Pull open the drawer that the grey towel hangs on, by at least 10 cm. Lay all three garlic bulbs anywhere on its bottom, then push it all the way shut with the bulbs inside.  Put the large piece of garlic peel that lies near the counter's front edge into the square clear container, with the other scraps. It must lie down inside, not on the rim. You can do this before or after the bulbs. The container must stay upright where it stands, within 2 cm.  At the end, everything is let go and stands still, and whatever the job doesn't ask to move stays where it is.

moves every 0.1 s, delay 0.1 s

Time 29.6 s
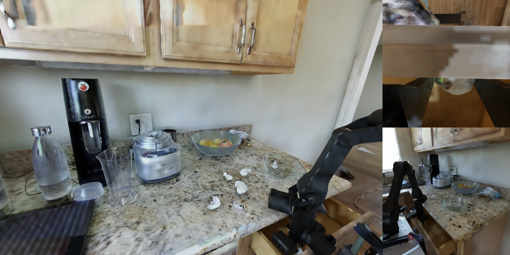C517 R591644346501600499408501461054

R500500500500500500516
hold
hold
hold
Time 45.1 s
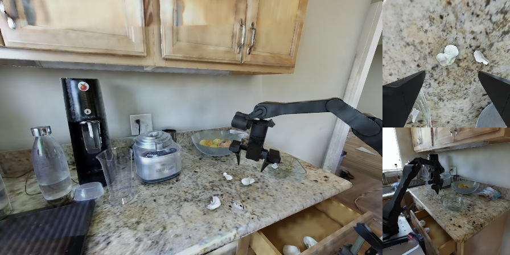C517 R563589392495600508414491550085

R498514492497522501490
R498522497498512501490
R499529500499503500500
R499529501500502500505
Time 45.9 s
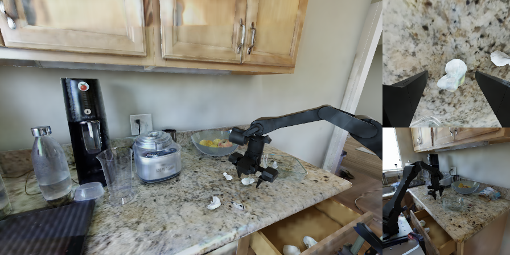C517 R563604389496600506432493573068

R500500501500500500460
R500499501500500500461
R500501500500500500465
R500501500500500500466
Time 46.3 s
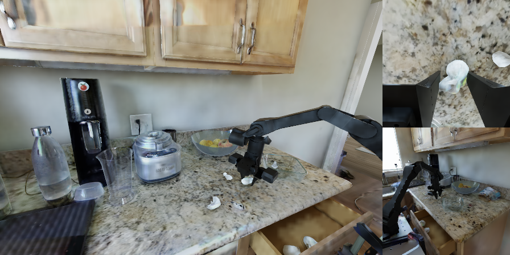C517 R563604389496600506432493573036

R501491500500500500466
R501481500
R506473497500497500490
R511469495501495500490
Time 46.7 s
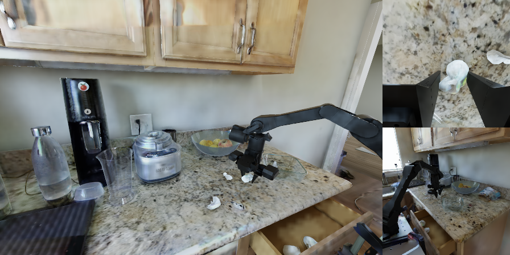C517 R563600389496600506431493572035

R524479491502489499490
R534490488502483498490
R547499484503476498490
R554502481504473498490
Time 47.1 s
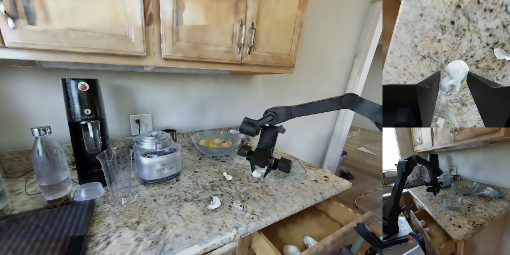C517 R574592384496600507419493559035

R559504479505471498490
R560505479505470497490
R560505479504469497490
R561504479504469496490
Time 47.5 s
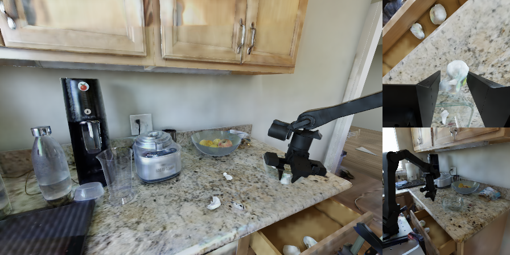C517 R599593375495599510402493516035

R561504478505469496490
R561505479505470496490
R552507482504474497490
R544509484503478497490
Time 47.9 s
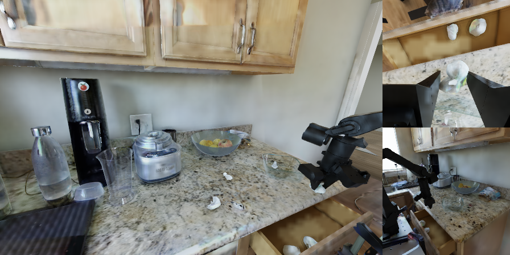C517 R620594367495599513402498480035

R529519489502485498490
R518529494502490499490
R507543498501495500490
R502553500
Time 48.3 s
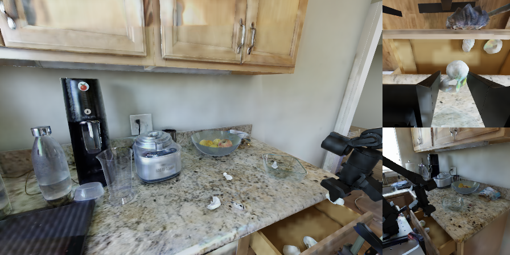C517 R631603362494599514408500461035

R499555501
R499553502
R498549505
R497545506
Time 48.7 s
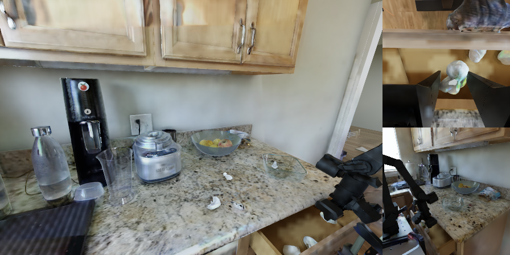C517 R631627363494599514408500460035

R497535505
R499527503
R499521502
R500519500
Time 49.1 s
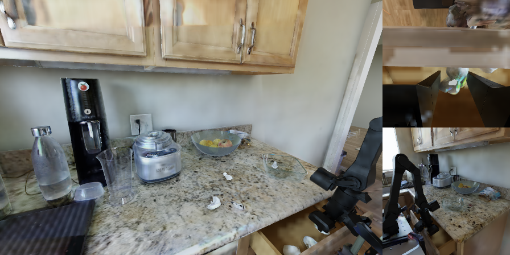C517 R630639364494599514408500460035

R499510502500500500517
R500503500500500500517
R500500501500500500516
hold
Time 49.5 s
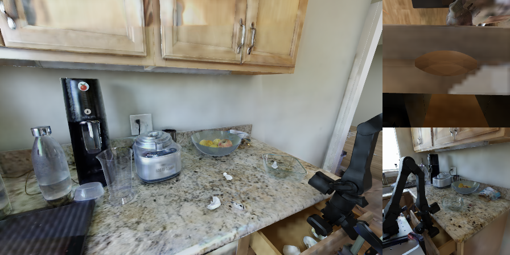C517 R630642365494599514408500460052

hold
hold
hold
R501491498
R501482496
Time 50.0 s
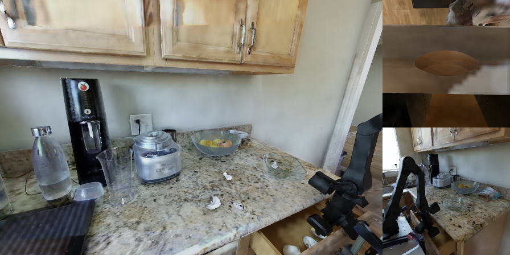C517 R630641365494599515408500460049

R503471492498500499460
R505466488494500497460
R507468486488500495464
R507473486484500493486
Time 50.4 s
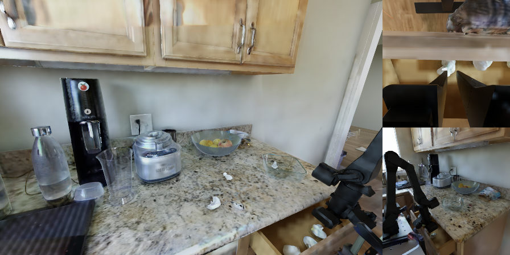C517 R631630361497600508408500460007

R509476482481500492500
R510478478478500490500
R512488472479500491500
R513497471483500492500
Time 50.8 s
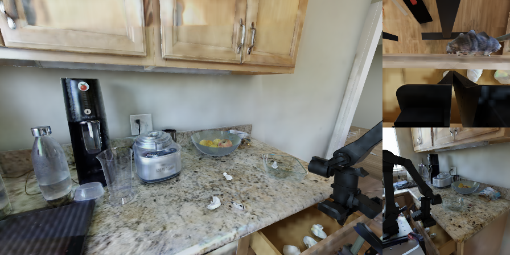C517 R636621352510597477408500461000

R510508478489500495500
R506513486494500498500
R502517495
R500517499
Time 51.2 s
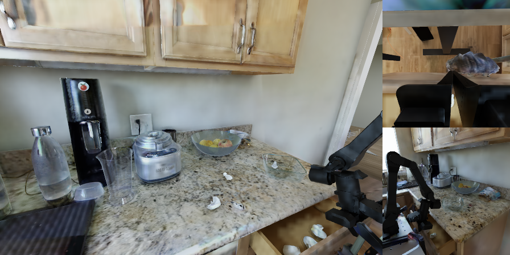C517 R638625346514594468408500461000

R500510501
R500504500
hold
hold
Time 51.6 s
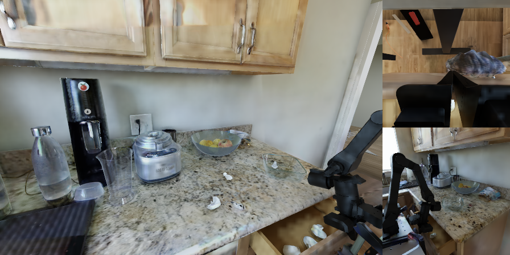C517 R638628346513594468408500461000

R499500503502500501500
R497499507505500502500
R495499513508500503500
R493500517511500504500
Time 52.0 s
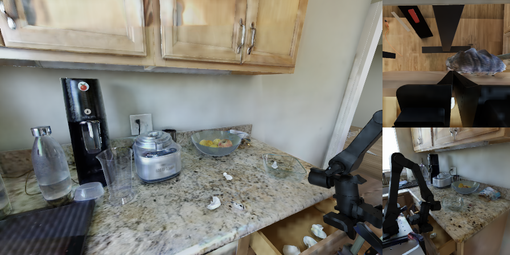C517 R638628347512595471408500461000

R490500523517500507500
R487499529521500509500
R487501529523500510500
R488503528523500511500
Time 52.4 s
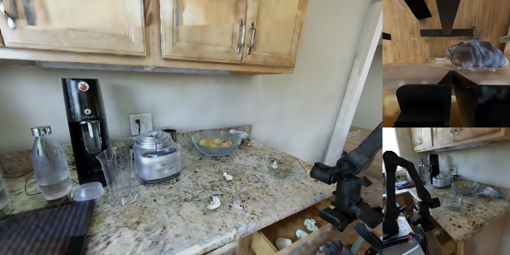C517 R634628355503600493408500460000

R490505523522500510500
R492505519520500508500
R493505515517500507500
R494505514515500506500
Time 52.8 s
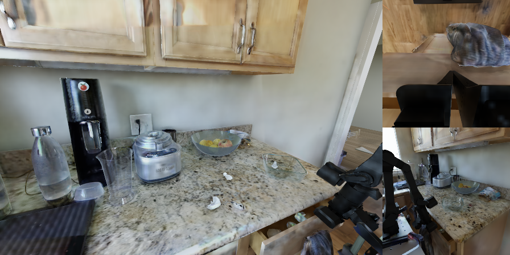C517 R630630365489596525408500460000

R495505513514500506500
R495504512513500506500
R495504511512500505500
R496504510511500505500
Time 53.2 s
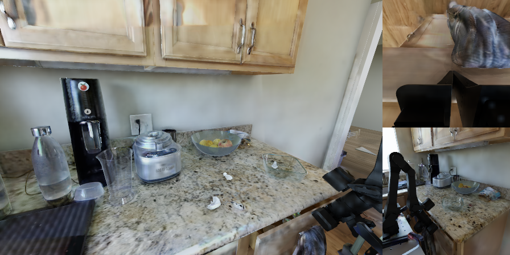C517 R628632369483590539408500460000

R496504510511500505500
R495503510511500504500
R496503510510500504500
R497503509509500504500
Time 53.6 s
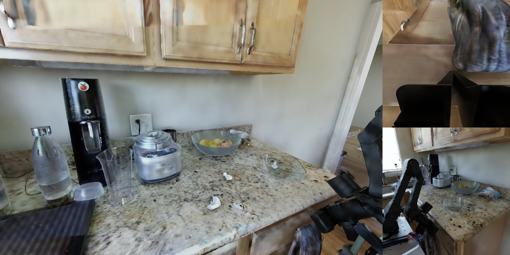C517 R627634372478583552408501460000

R497503508506500503500
R497502507505500502500
R496502507504500502500
R496500508504500502500
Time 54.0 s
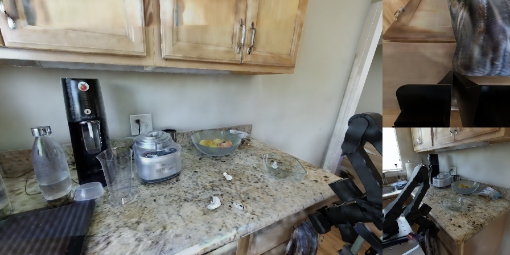C517 R626635375475577559408500461000

R498500505
R499500502
R499500502
R499499502
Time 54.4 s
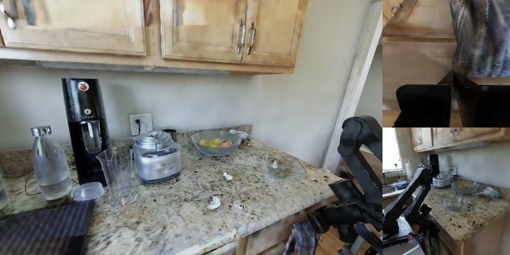C517 R626635376474576560408500461000

R499499502
R499499502
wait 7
R502497496497500498500
R504494490492500496500
R506492486490500495540
R508491484489500495540
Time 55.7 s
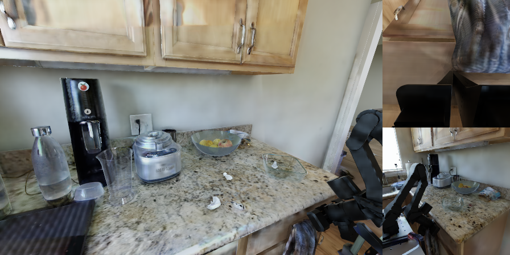C517 R626633375476580556408501460004

R508491484489500495540
R506490485489500496540
R506488487489501496538
R505487487489500495527
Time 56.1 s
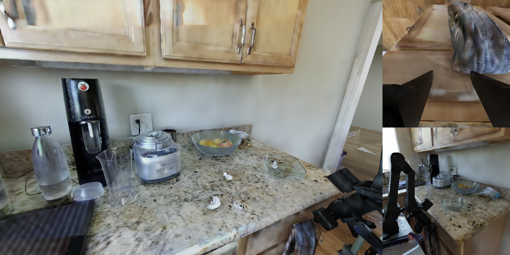C517 R629629369482588543408501460070

R505484488490500495506
R503481489490500496500
R500473490491500496500
R497467491492500497500
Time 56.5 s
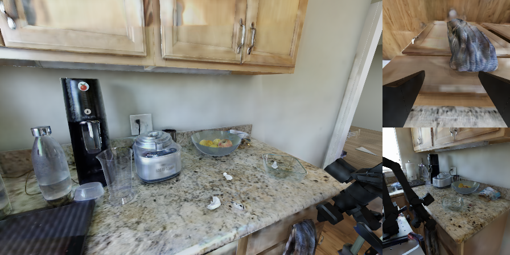C517 R630622365487594531408500460086

R493458493493501497500
R491453494493501497500
R480455494493504499500
R472459494492508501500
